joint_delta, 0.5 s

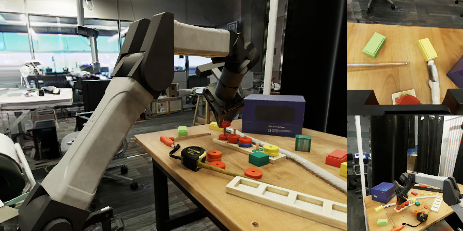R joints 10 131 130 -60 -35 -64, 517 155 68, 29 63 -72, 96 -20 21, 33. Camera 14 -326 234, 54 82 -20, 83 -55 -2

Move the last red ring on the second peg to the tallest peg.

R500496501493498503485
